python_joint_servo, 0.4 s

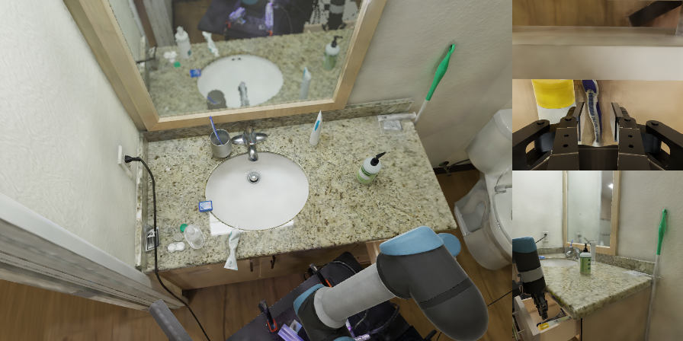R joints -283 -64 128 -158 -79 109, 499 66 -87, 10 17 -98, -85 53 0, 26. Camera -154 208 1213, 29 35 -89, 77 -64 0
arm.servo_j([-4.947, -1.125, 2.242, -2.749, -1.384, 1.902])
arm.gripper.move(0.026)

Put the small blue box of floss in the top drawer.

arm.servo_j([-4.943, -1.193, 2.236, -2.669, -1.408, 1.905])
